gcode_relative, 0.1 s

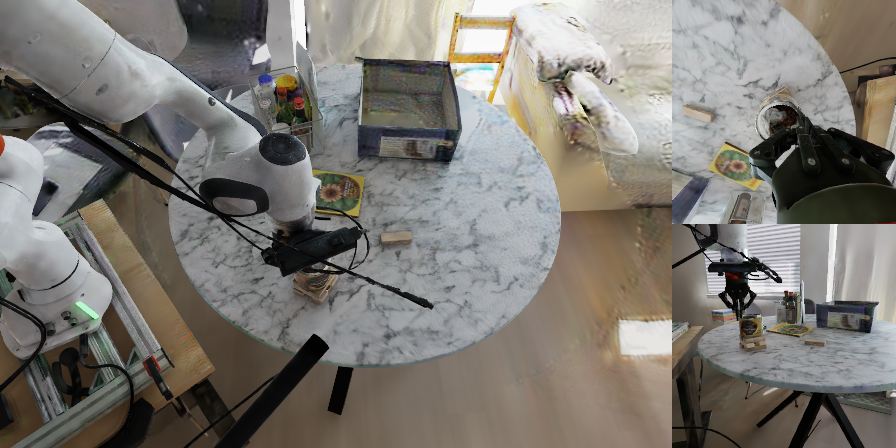R 388 -279 113, 0 1 -100, -98 21 0, 8. Camera 131 -729 942, 38 47 -80, 78 -63 0

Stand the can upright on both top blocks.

G91 G1 X-0.1 Y-0.5 Z0.1 A0.0 B0.0 C0.0 S0.0
